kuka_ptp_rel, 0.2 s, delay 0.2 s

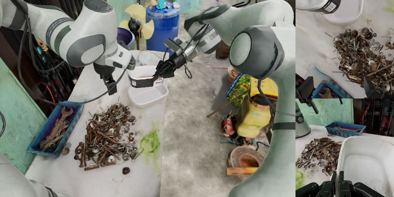R joints 0 44 11 -83 47 93 -124, 577 -10 180, -45 75 -48, 88 46 -10, 7. L joints -29 -18 9 -147 20 135 21, 434 182 241, 19 13 -97, -81 -54 -23, 86. Camera -78 -21 739, 68 4 -74, 8 -100 1

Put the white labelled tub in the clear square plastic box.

R: PTP_REL {A1 -0.10, A2 -0.93, A3 0.00, A4 -1.94, A5 -0.96, A6 1.47, A7 -4.00}
R: GRIP(0.0)
L: GRIP(86.1)
